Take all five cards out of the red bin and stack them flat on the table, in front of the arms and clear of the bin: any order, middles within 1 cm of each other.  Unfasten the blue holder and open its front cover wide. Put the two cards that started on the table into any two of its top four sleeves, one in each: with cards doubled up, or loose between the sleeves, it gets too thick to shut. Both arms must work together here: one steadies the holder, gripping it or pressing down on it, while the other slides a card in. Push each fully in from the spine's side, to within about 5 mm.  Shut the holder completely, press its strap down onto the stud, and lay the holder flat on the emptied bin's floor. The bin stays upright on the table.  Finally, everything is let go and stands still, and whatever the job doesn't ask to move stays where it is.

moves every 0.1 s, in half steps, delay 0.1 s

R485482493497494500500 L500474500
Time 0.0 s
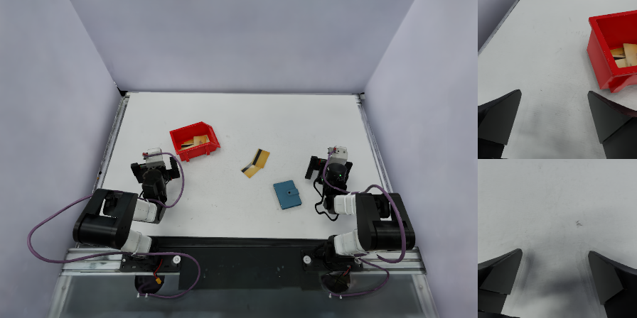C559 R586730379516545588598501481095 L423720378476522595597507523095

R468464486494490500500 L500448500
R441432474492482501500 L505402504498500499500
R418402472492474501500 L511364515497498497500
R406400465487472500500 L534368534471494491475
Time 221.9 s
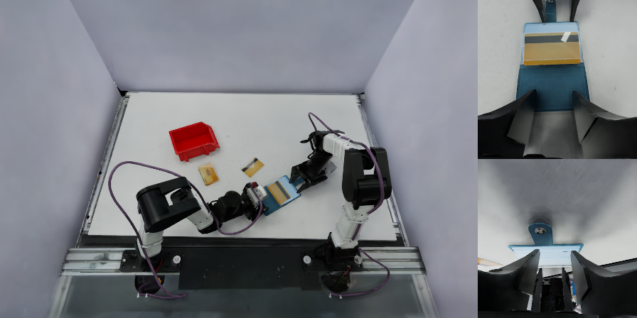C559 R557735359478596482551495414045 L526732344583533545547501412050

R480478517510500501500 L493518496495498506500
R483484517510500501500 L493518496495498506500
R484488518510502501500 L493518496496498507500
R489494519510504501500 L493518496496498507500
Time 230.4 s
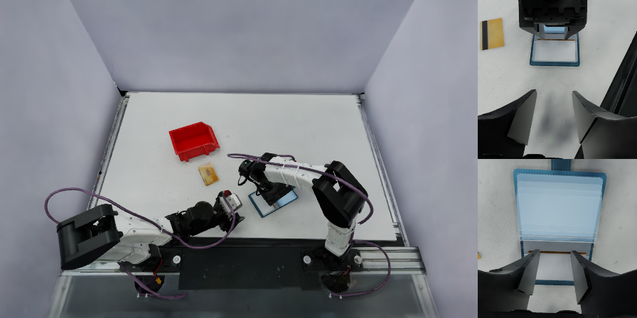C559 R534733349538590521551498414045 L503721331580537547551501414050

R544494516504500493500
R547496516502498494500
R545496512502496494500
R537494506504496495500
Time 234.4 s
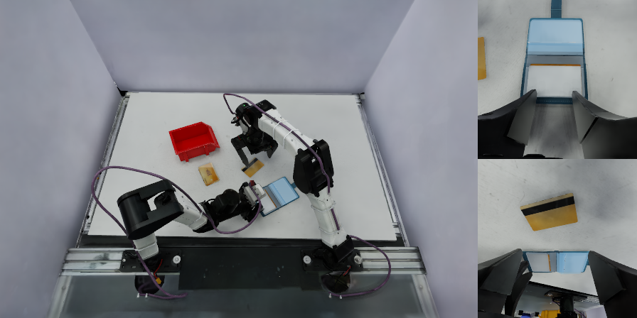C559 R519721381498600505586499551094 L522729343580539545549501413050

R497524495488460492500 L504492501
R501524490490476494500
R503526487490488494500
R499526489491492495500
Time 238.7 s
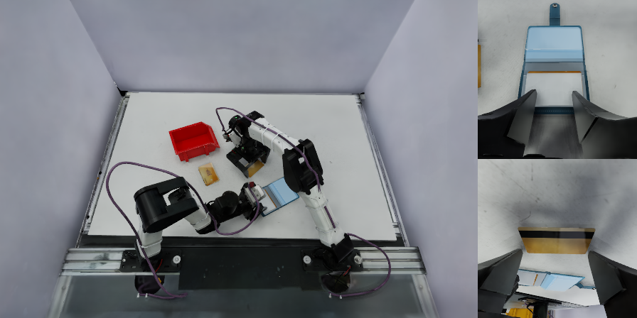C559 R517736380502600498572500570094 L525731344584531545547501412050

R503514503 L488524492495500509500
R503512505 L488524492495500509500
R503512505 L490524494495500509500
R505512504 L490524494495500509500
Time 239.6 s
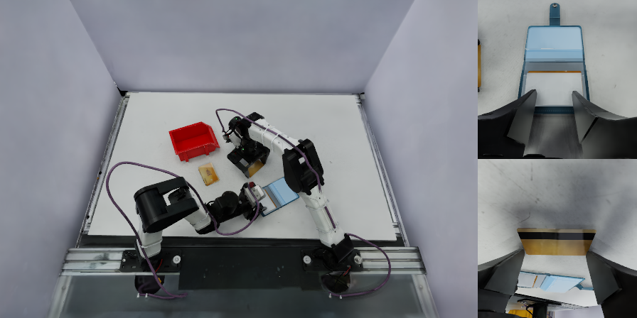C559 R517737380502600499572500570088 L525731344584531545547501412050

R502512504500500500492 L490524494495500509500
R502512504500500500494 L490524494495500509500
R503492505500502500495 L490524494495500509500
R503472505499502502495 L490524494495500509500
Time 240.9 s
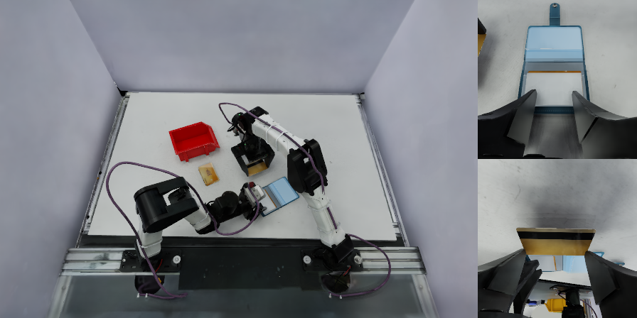C559 R520728373505600492592498538085 L525731344584531545547501412050

R522454450505618504500 L490524494495500509500
R516464453506618505500 L490524494495500509500
R515472452503618505500 L490524494495500509500
R513476454503618508500 L490524494495500509500
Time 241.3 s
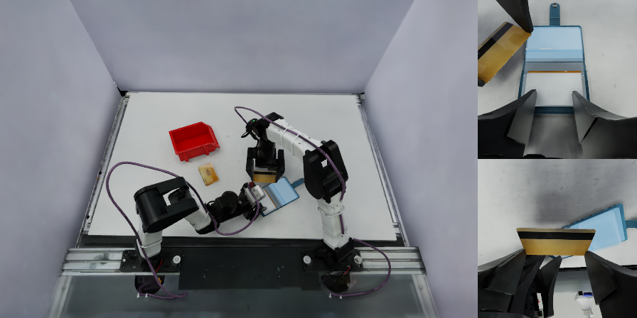C559 R527726362503599487599495487085 L525731344584531545547501412050

R511478457505620510500 L490524494495500509500
R509486458505620510500 L490524494495500509500
R507492461505620510500 L490524494495500509500
R498504475505596510500 L490524494495500509500
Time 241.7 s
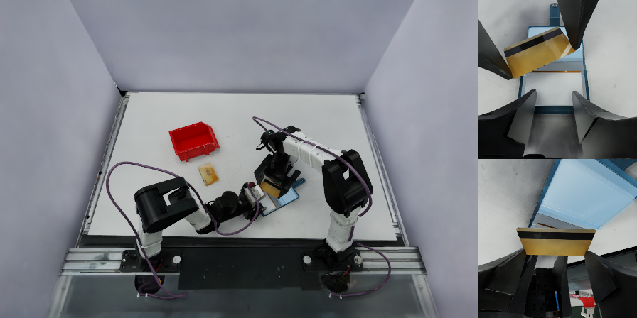C559 R532726351496599486578494438085 L525731344584531545547501412050

R493512489506572508500 L490524494495500509500
R486512507506546508500 L490524494495500509500
R487512512506528505500 L490524494495500509500
R490500515506516505500 L490524494495500509500
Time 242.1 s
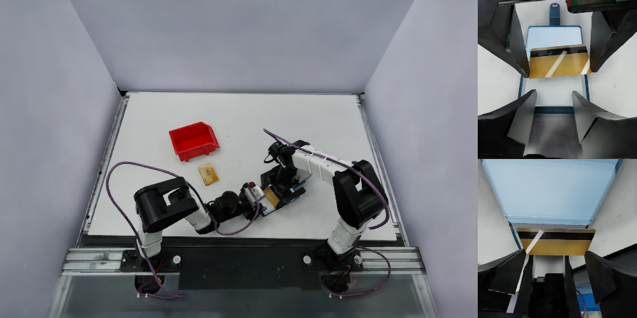C559 R532731346491599489554496416085 L525731344584531545547501412050

R495492512505510504500 L490524494495500509500
R498490506503508503500 L490524494495500509500
R500488503502506501500 L490524494495500509500
R502488501 L490524494495500509500
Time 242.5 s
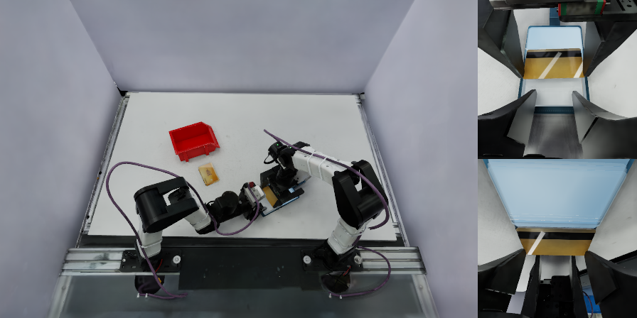C559 R531731348489599492551498414085 L525731344584531545547501412050

R502488501 L490524494495500509500
R502488501 L490524494495500509500
R500488500 L490524494495500509500
R501490498 L490524494495500509500
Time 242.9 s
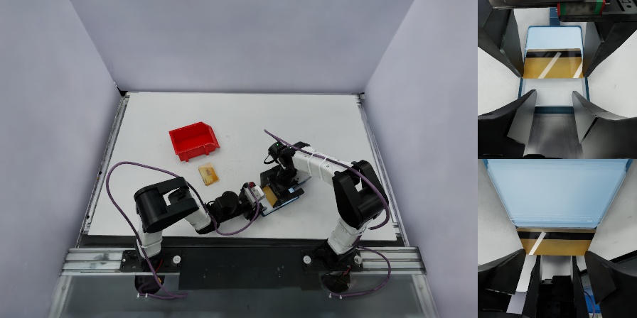C559 R531731348489599492549498413085 L525731344584531545547501412050

R501494498 L490524494495500509500
L490524494495500509500
L490524494495500509500
L490524494495500509500
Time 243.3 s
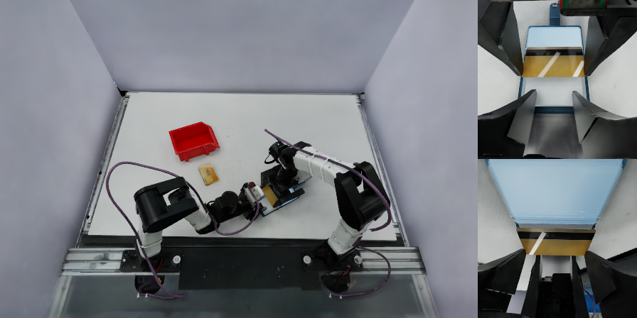C559 R531730348489599492549499413085 L525731344584531545547501412050

L490524494495500509500
L490524494495500509500
L490524494495500509500
R497502503500500500507 L490524494495500509500
R497506503 L490524494495500509500
R497510503 L490524494495500509500
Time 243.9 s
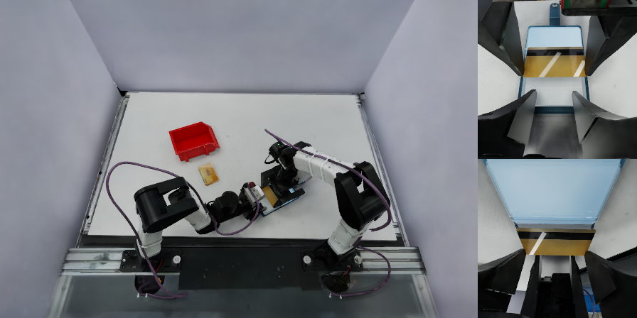C559 R532730347489599492549498413085 L525731344584531545547501412050

R499514504 L490524494495500509500
R499514504 L490524494495500509500
R499514504 L490524494495500509500
R497514503 L490524494495500509500
R499514502 L490524494495500509500
R499512502 L490524494495500509500
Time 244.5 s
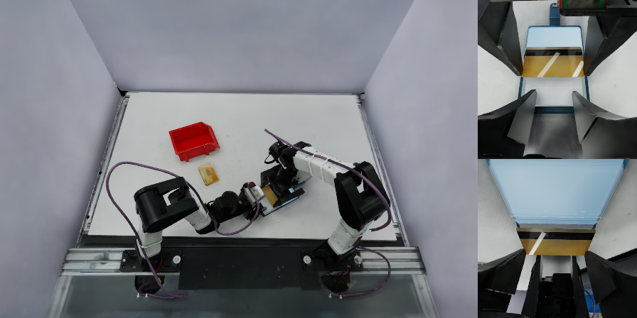C559 R531730348489599493549499413085 L525731344584531545547501412050

R501512498 L490524494495500509500
R501508496 L490524494495500509500
R501504496 L490524494495500509500
R502504494 L490524494495500509500
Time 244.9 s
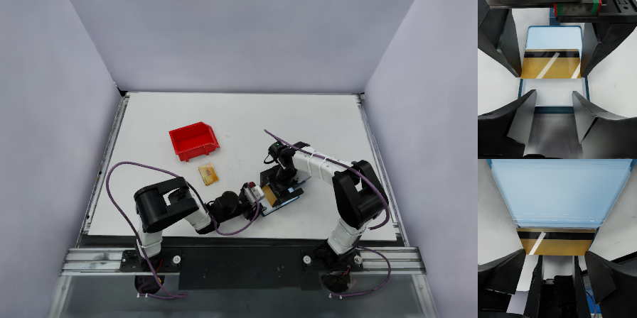C559 R531731348489599493549499413085 L525731344584531545547501412050

R504502495 L490524494495500509500
R503502497 L490524494495500509500
L490524494495500509500
L490524494495500509500
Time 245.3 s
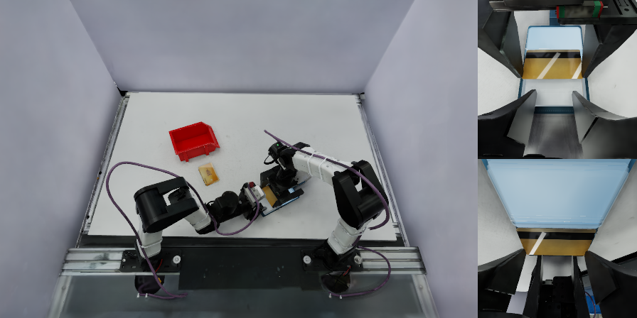C559 R531732348489599492549499413085 L525731344584531545547501412050

L490524494495500509500
R501500498 L490524494495500509500
L490524494495500509500
R503500497 L490524494495500509500
L490524494495500509500
L490524494495500509500
L490524494495500509500
L490524494495500509500
L490524494495500509500
L490524494495500509500
L490524494495500509500
L490524494495500509500
R500500500 L490524494495500509500
R500502500 L490524494495500509500
R500506500 L490524494495500509500
R500508500 L490524494495500509500
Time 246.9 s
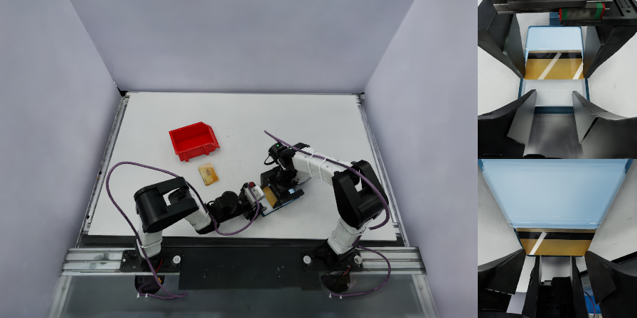C559 R532732347489599492549498413085 L525731344584531545547501412050

R499508502 L490524494495500509500
R498508506 L490524494495500509500
R496506507 L490524494495500509500
R496506507 L490524494495500509500
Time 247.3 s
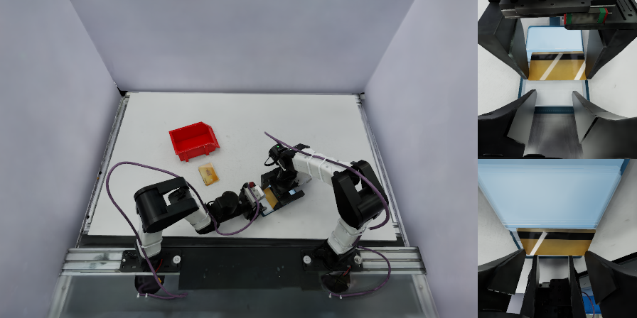C559 R532733347490599491549497413085 L525731344584531545547501412050

R496504507 L490524494495500509500
R498504506 L490524494495500509500
R498504506 L490524494495500509500
R498504506 L490524494495500509500
R498504506 L490524494495500509500
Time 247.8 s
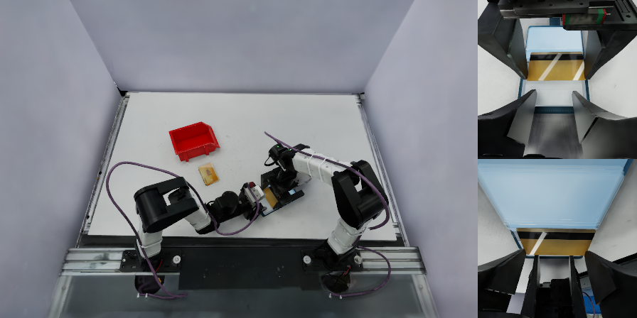C559 R532733347489599492549498413085 L525731344584531545547501412050

R497504503 L490524494495500509500
R499504502 L490524494495500509500
L490524494495500509500
L490524494495500509500
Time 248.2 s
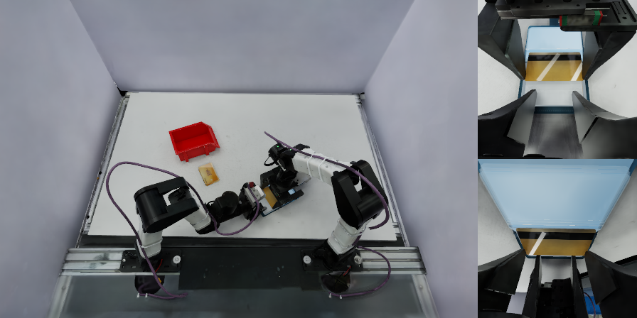C559 R531733348488599492549499413085 L525731344584531545547501412050

L490524494495500509500
L490524494495500509500
L490524494495500509500
L490524494495498509500
L490524494495500509500
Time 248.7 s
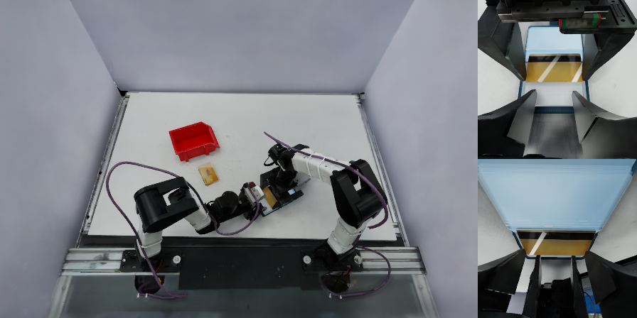C559 R531734347488599491549498413085 L525731344584531545547501412050

L490524494495500509500
R502500501 L490524494495500509500
R502502501 L490524494495500509500
L490524494495500509500
L490524494495500509500
L490524494495500509500
L490524494495500509500
L490524494495500509500
L490524494495500509500
L490524494495500509500
L490524494495500509500
L490524494495500509500
R498500499 L490524494495500509500
R498496499 L490524494495500509500
R498490499 L490524494495500509500
R500486500 L490524494495500509500
R500482500 L490524494495500509500
R500482500 L490524494495500509500
R500482503 L490524494495500509500
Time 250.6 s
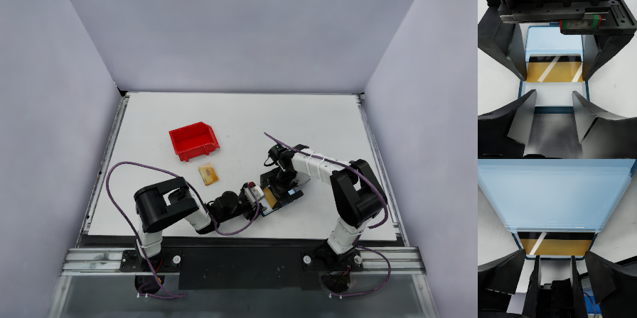C559 R531734347489599491549498413085 L525731344584531545547501412050

R499482504 L490524494495500509500
R498482506 L490524494495500509500
R496482505 L490524494495500509500
R496482505 L490524494495500509500
R498482506 L490524494495500509500
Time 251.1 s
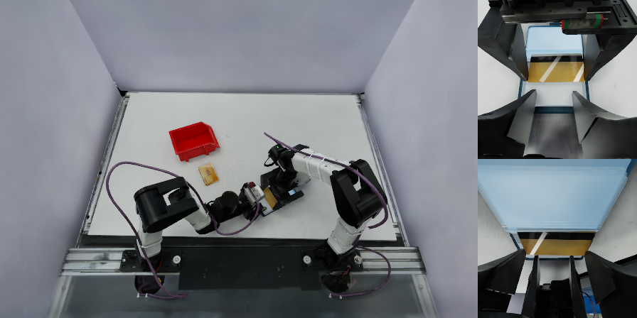C559 R532734347489599491549497413085 L525731344584531545547501412050

R498484506 L490524494495500509500
R499488504 L490524494495500509500
R497492503 L490524494495500509500
R497494503 L490524494495500509500
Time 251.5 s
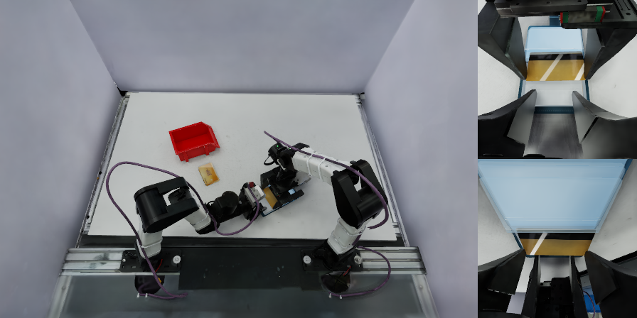C559 R531733347489599491549497413085 L525731344584531545547501412050

R497498503 L490524494495500509500
L490524494495500509500
L490524494495500509500
L490524494495500509500
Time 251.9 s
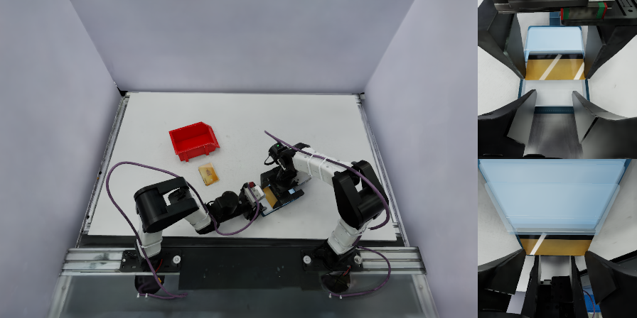C559 R531732347489599491549498413085 L525731344584531545547501412050

R502500504 L490524494495500509500
R503500505 L490524494495500509500
R505500507 L490524494495500509500
R505500507 L490524494495500509500
R505500507 L490524494495500509500
R503500505 L490524494495500509500
R503500505 L490524494495500509500
R502500504 L490524494495500509500
R502500504 L490524494495500509500
L490524494495500509500
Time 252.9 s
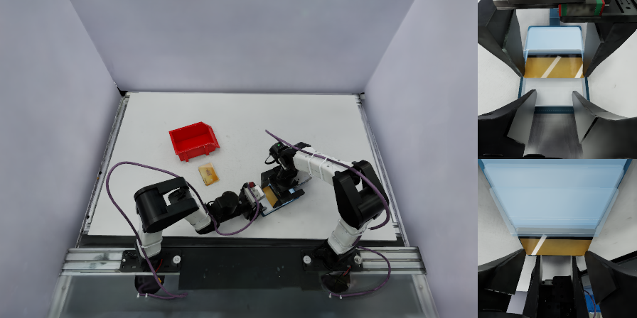C559 R532732348488599492548498413085 L525731344584531545547501412050

L490524494495500509500
L490524494495500509500
L490524494495500509500
R502502501 L490524494495500509500
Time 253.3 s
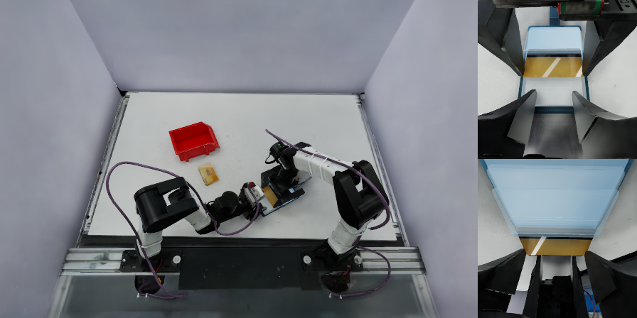C559 R532732348488599492549499413085 L524731344584531545547501412050

L490524494495500509500
R503502503 L490524494495500509500
L490524494495500509500
L490524494495500509500
R501504498 L490524494495500509500
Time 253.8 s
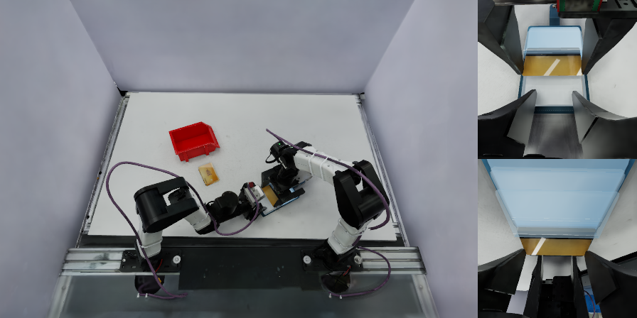C559 R532732348488599492549499413085 L524731344584531545547501412050

R500504497 L490524494495500509500
R501504498 L490524494495500509500
R501504498 L490524494495500509500
R500504497 L490524494495500509500
R500504497 L490524494495500509500
R500504497 L490524494495500509500
R501504496 L490524494495500509500
R501502496 L490524494495500509500
R501502496 L490524494495500509500
R501502496 L491524495495500509500
R501502496 L491524495495500509500
R501502496 L491524495495500509500
R501502496 L490524494495500509500
R501502496 L491524495495500509500
R501502496 L491524495495500509500
R503502497 L491524495495500509500
R503502497 L490524494495500509500
L490524494495500509500
R500502497 L491524495495500509500
L491524495495500509500
R500502500 L490524494495500509500
L491524495495500509500
L491524495495500509500
L491524495495500509500
L491524495495500509500
L491524495495500509500
L491524495495500509500
L490524494495500509500
L491524495495500509500
L490524494495500509500
L491524495495500509500
R499500502 L491524495495500509500
L491524495495500509500
L490524494495500509500
L491524495495500509500
R497498503 L491524495495500509500
R499498504 L490524494495500509500
R499498504 L491524495495500509500
R499498504 L491524495495500509500
R497496503 L491524495495500509500
R497496503 L491524495495500509500
R497496503 L490524494495500509500
R497498503 L491524495495500509500
L491524495495500509500
L491524495495500509500
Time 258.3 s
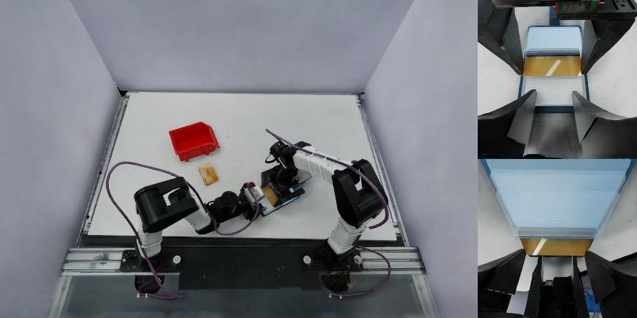C559 R532732349488599492549498413085 L524731344584531545547501412050

L491524495495500509500
R500500500 L491524495495500509500
R501500498 L491524495495500509500
L491524495495500509500
L490524494495500509500
L491524495495500509500
L491524495495500509500
L491524495495500509500
L491524495495500509500
L491524495495500509500
L491524495495500509500
L491524495495500509500
L491524495495500509500
R494500495 L491524495495500509500
R489500491 L491524495495500509500
R483498489 L491524495495500509500
R479498487 L490524494495500509500
R476498485 L491524495495500509500
R476498488 L490524494495500509500
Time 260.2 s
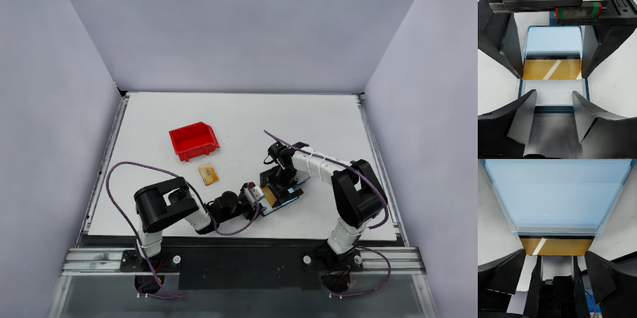C559 R530732348489599491549498413085 L524731344584531545547501412050

R484498491 L491524495495500509500
R488498495 L491524495495500509500
R493498499 L491524495495500509500
R494498500 L490524494495500509500
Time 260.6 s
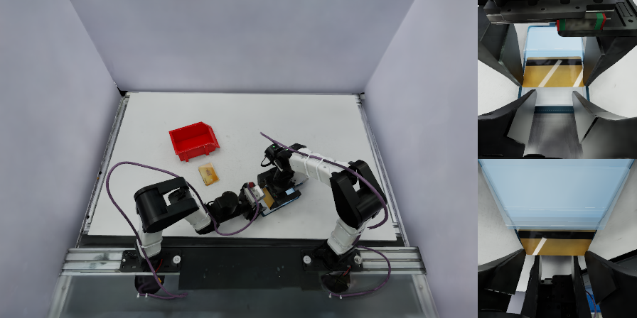C559 R529732346489599491549498413085 L524731344584531545547501412050

R496498499 L491524495495500509500
R496498499 L490524494495500509500
R496498499 L490524494495500509500
R496498499 L491524495495500509500
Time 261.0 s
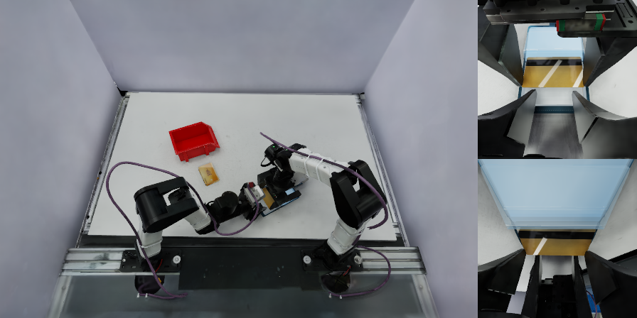C559 R528732346489599491549497413085 L524731344584531545547501412050

L491524495495500509500
L491524495495500509500
L491524495495500509500
L491524495495500509500
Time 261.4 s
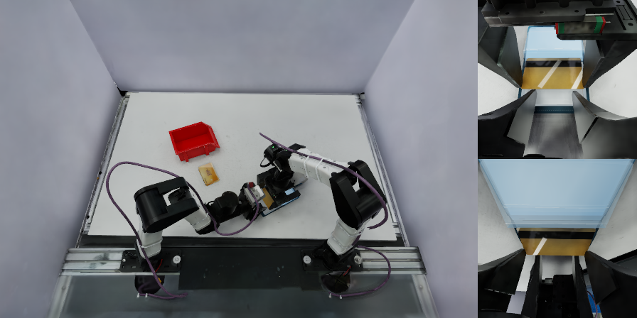C559 R528732346489599491549498413085 L524731344584531545547501412050

L491524495495500509500
R500492500 L491524495495500509500
R501488498 L491524495495500509500
R500482497 L491524495495500509500
R500478497 L490524494495500509500
R500480497 L491524495495500509500
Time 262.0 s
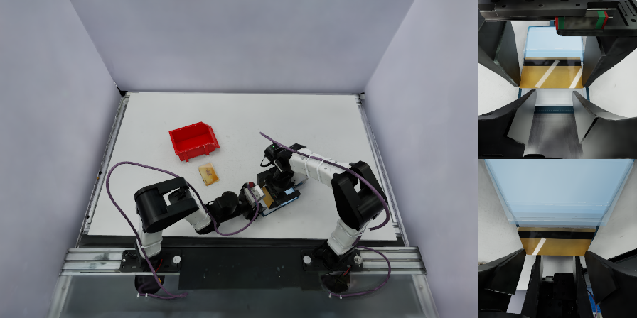C559 R528731346488599492549499413085 L524731344584531545547501412050

R498484499 L491524495495500509500
R505488507502500494500 L491524495495500509500
R512492513508500488500 L491524495495500509500
R520494520511500483500 L490524494495500509500
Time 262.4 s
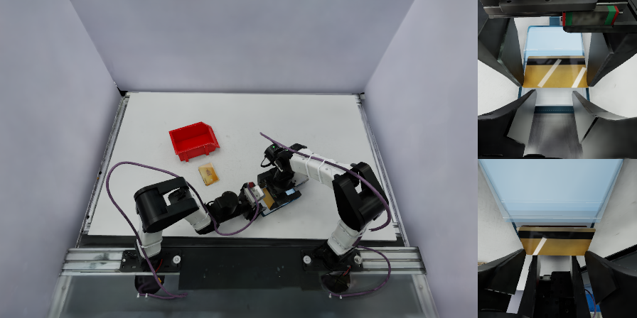C559 R529730345490599492549498413085 L524731344584531545547501412050

R523494522513500479500 L491524495495500509500
R525494524514500478500 L491524495495500509500
R526494525515500476500 L491524495495500509500
R526498522510500482500 L491524495495500509500
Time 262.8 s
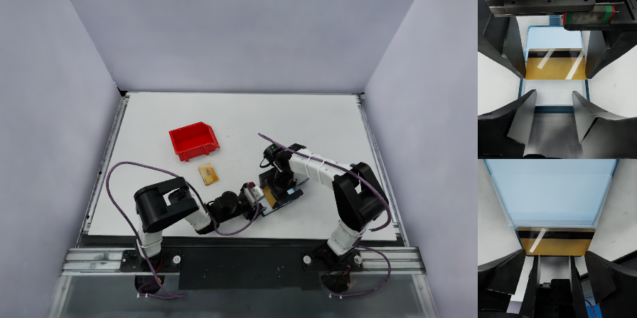C559 R532731347498600497549498413085 L524731344584531545547501412050

R526500522508500488500 L491524495495500509500
R522502521504500493500 L491524495495500509500
R523506519 L491524495495500509500
R524508521 L491524495495500509500
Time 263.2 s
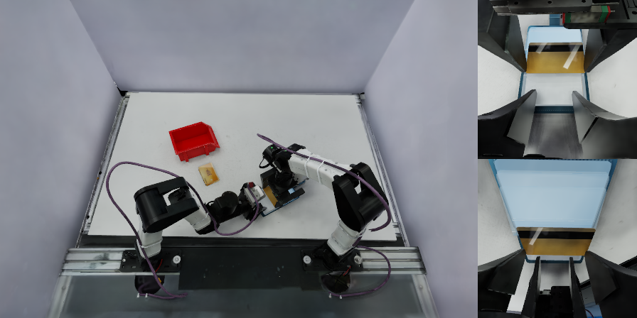C559 R534731348503600500549498413085 L524731344584531545547501412050

R526512519 L491524495495500509500
R526516519 L491524495495500509500
R527520515 L491524495495500509500
R523520509 L491524495495500509500
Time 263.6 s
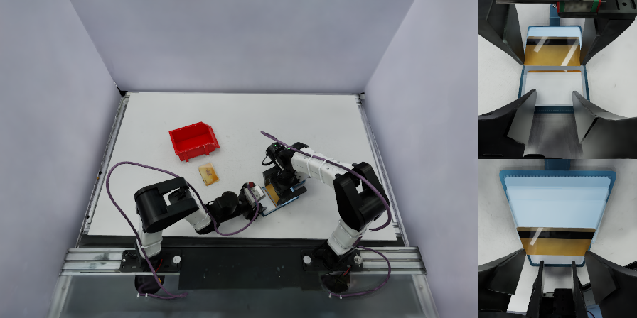C559 R536732351503600501548500412085 L524731344584531545547501412050

R517518504498496496500 L491524495495500509500
R513514503498496496500 L491524495495500509500
R512514502498496496500 L491524495495500509500
R512506502498496496500 L491524495495500509500
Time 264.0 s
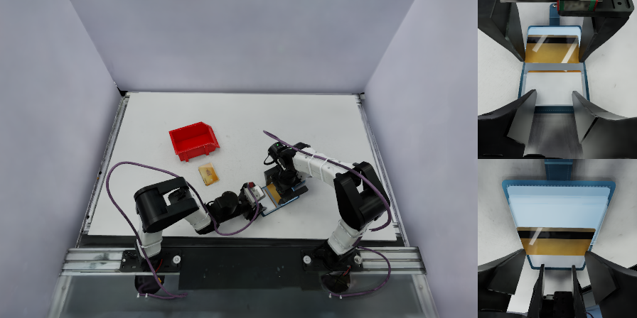C559 R537732352503600502548500412085 L524731344584531545547501412050

R512498502497496495500 L491524495495500509500
R510490501 L491524495495500509500
R510484501 L491524495495500509500
R507484504 L491524495495500509500
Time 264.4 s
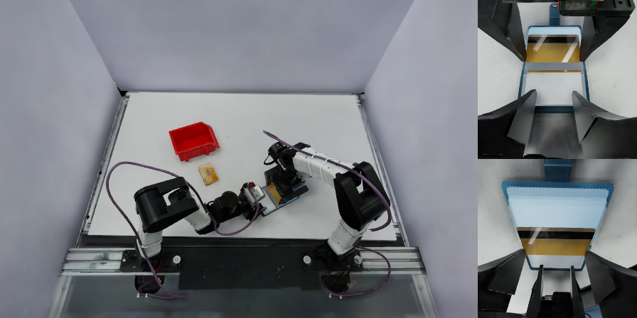C559 R538733351504600501549499413085 L524731344584531545547501412050

R505484507 L491524495495500509500
R495486503496500505500 L491524495495500509500
R484488497492500512500 L491524495495500509500
R475488492490500518500 L491524495495500509500
